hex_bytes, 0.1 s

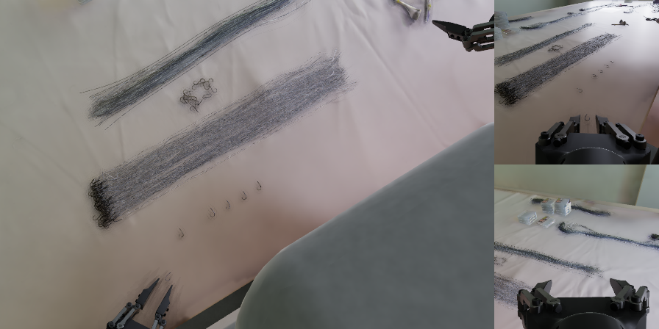R 307 865 401, -65 58 50, 60 -1 80, 89. L -144 1073 -25, 39 48 79, 90 0 -44, 25. Camera 1091, 0 98 17, 100 0 0

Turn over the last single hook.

8008008008008008000007FF7F97FF800800800B6B
